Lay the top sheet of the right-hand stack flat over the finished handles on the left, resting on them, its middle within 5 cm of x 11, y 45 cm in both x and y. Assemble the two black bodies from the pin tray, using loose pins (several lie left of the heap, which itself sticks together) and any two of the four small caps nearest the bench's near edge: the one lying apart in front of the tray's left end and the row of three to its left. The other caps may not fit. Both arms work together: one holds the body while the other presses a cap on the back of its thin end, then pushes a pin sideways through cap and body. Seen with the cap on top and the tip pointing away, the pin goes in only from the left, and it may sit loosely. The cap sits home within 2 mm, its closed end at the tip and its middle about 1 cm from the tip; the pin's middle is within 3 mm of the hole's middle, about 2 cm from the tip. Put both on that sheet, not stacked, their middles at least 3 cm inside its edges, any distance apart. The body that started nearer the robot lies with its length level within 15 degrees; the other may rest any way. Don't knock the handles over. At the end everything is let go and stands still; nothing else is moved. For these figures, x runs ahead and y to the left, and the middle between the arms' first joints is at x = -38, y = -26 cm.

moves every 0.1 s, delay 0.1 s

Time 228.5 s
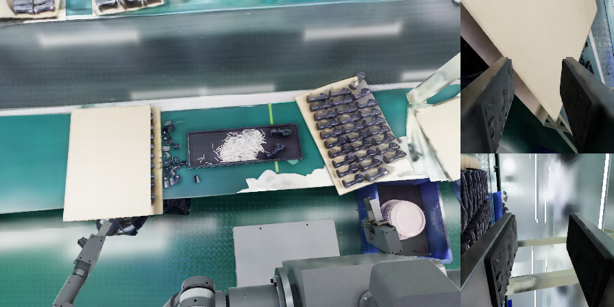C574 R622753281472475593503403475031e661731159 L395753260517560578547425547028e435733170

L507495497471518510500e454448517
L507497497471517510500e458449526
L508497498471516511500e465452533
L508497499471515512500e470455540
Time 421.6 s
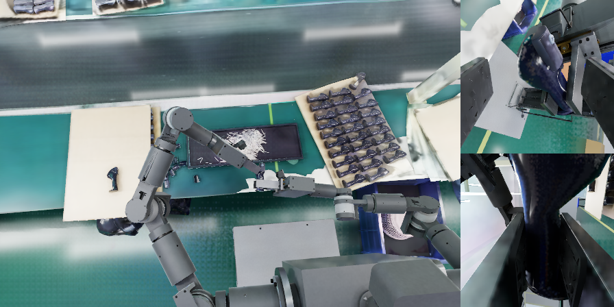C574 R520732291402481507481598500017e662741272 L520730304581549469532417454056e437699265

L486499496473471479500e458534442
L487499498482481488500e476517461
L494500499493492496500e490506483
hold
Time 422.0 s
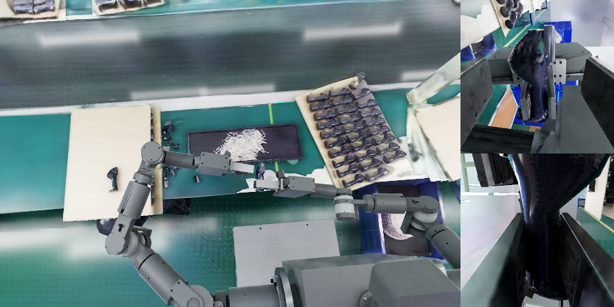C574 R520732291402481507481598500017e662741272 L516730302597520490519402493056e422712246

hold
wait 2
L512504500e504503503
L534511498e509508508
L538512496e509508508
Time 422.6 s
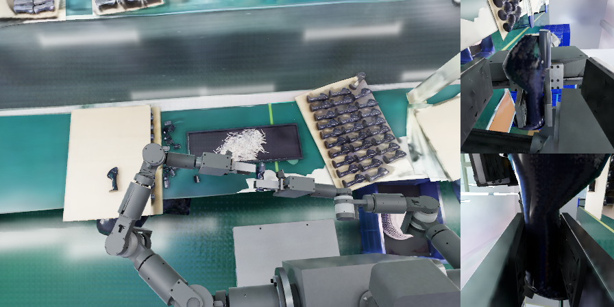C574 R520732291402481507481598500017e662741272 L520730302598519491519402493056e422713246

L519507497e505504504
L504501499
hold
hold
